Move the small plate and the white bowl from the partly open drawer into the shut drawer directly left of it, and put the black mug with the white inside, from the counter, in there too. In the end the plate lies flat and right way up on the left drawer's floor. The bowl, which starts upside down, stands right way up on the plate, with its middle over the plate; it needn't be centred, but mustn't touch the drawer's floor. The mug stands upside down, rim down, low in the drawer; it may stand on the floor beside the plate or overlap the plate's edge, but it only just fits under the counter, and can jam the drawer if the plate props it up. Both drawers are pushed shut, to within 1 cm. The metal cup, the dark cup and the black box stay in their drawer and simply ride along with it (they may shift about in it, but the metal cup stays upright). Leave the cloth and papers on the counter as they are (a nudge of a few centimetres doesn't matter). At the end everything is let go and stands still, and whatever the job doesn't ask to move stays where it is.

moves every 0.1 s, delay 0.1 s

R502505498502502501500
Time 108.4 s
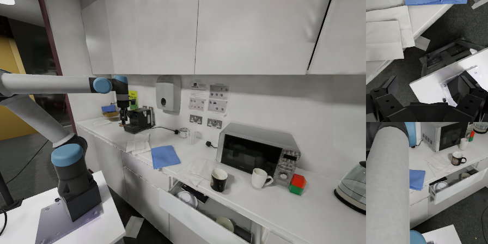C518 R398573453497600499527500404085

R505511496504503502500
R511525490509508504500
R514535485513511505500
R519548480518515508500
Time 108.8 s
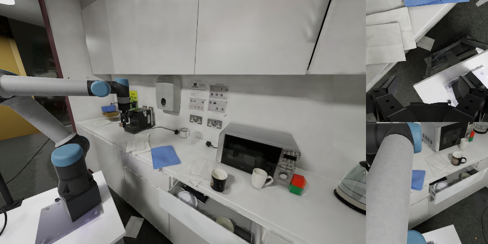C518 R401578451495600507521508403085

R522553478520517509500
R524557477521518509500
R524556477521518509500
R523557477521518509500
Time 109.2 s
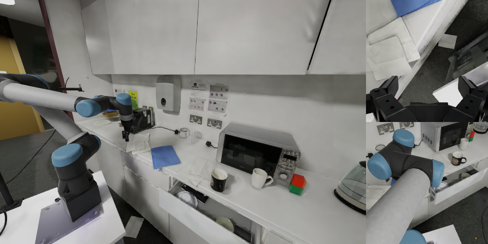C518 R409597443489594533498533406085

R524557477521518510500
R523557477521518509500
R523556478521517509500
R520557483521514506500
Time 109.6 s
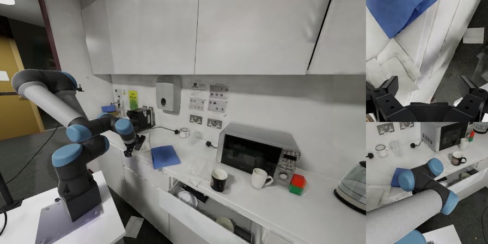C518 R418617435490580559473555421085

R518558487520511503500
R513559494520507497500
R510558498520504493500
R507558504520501490500
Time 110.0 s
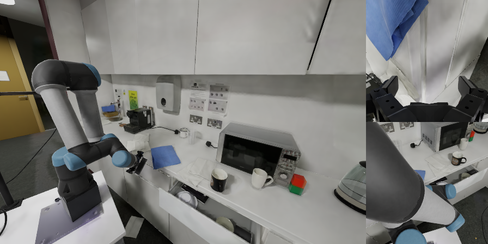C518 R425636430496565576463570439085

R507557505519500489500
R508550510518500489500
R509543512517500490500
R512533518516500491500
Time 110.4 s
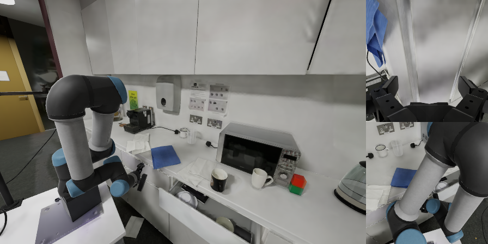C518 R428656431504544590474587458085

R513527521515500491500
R513520523513500492500
R511516521512500493500
R507511516508500495500
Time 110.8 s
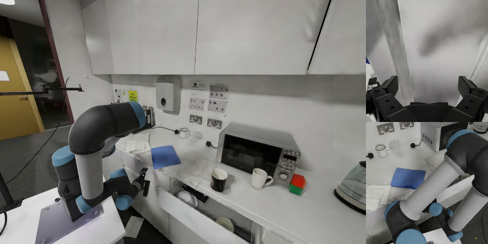C518 R433667438509526596485596476085

R504507511506500497500
R501503506
R499501503
R498500502
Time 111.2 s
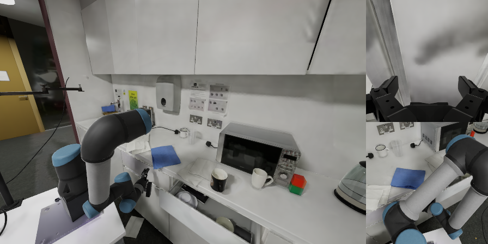C518 R436670442510517598490598484085

R498500501
R498500501
R498500501
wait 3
R501500503
R503500506
R506500511501500499500
R509501514
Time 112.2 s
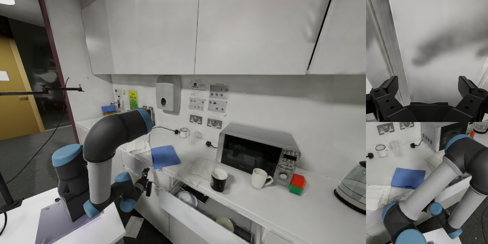C518 R436670444510517598489598484085

R510502515
R509502514
R507502511
R506501509
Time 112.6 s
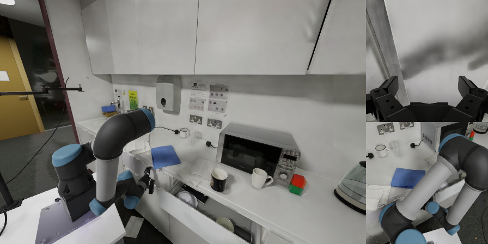C518 R439671449510516598490598485085

R505501506
R504501504
R502501502
hold
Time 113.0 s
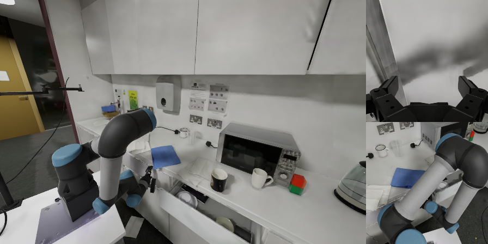C518 R441671451510516598490598485085

hold
hold
R501500500501500499500
R501501500
hold
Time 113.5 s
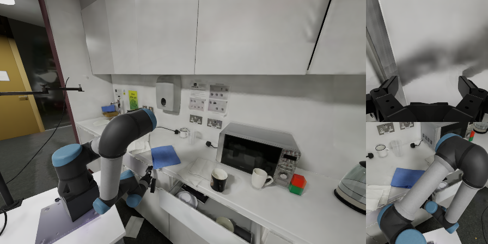C518 R441671451510516598491598485085

R500502500
hold
hold
R500501499
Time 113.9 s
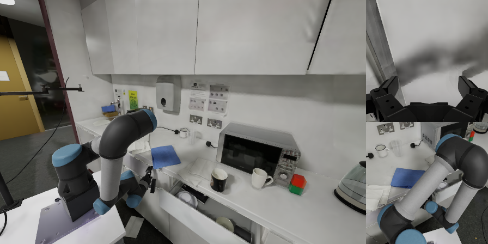C518 R441672451510515598491599485085

R500501498
R499501497
R498501497
R497501495
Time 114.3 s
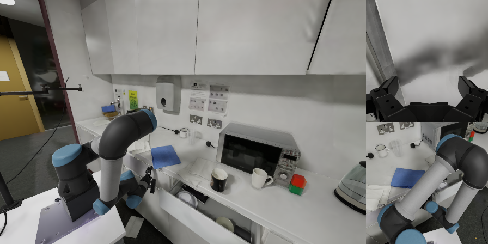C518 R441672451510515598491599486085

R496501493
R494501491
R494501491
R494500491
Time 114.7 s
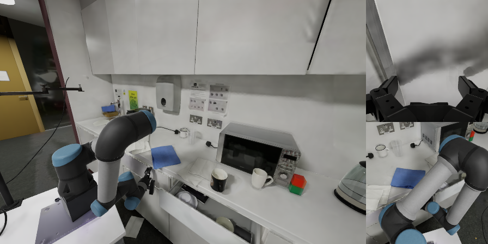C518 R439672449510515598491599486085

R494499491
R494499491
R496499494
R497500495
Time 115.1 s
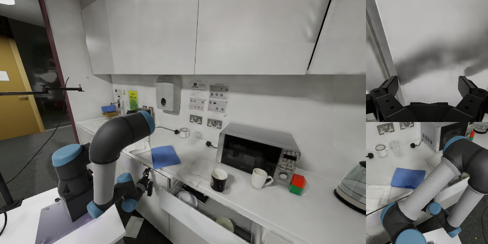C518 R437672446510515598491599486085

R497500495
R496500494
R497499494
R497499495
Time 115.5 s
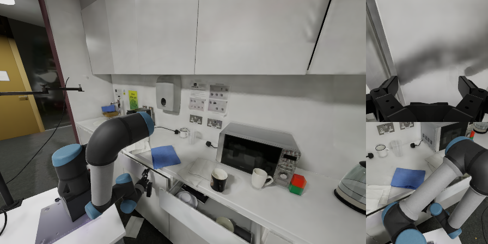C518 R436672444510515598491599486085

R497500496
R498500496
R498500496
R498500496
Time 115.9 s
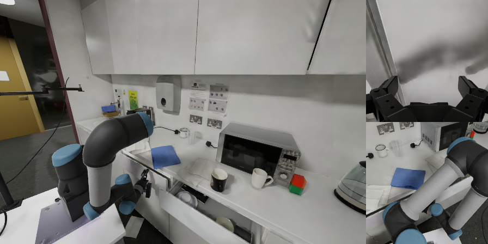C518 R435672443510515598491599486085

R498500497
R499500497
R499500497
R498500497
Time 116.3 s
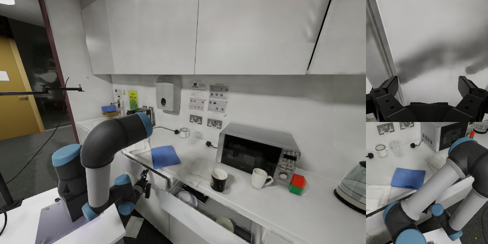C518 R435672442510515598491599486085

R498500497
R498500497
R498500497
R498500497
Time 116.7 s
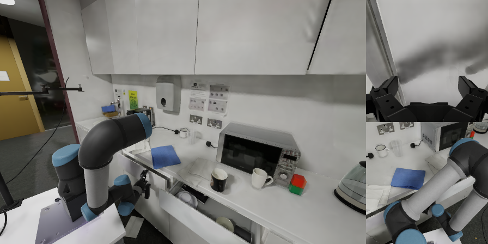C518 R434672441510515598491599486085

R498500497
R499500498
hold
hold
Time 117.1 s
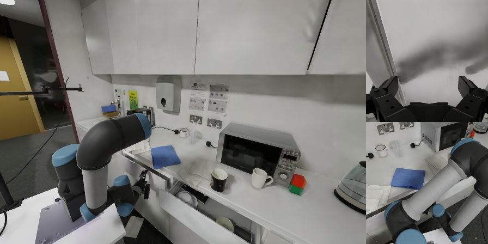C518 R434672440510515598491599486085

R500501499
hold
R500500500
hold
R500499500
R500498499
R500498499
R500498499
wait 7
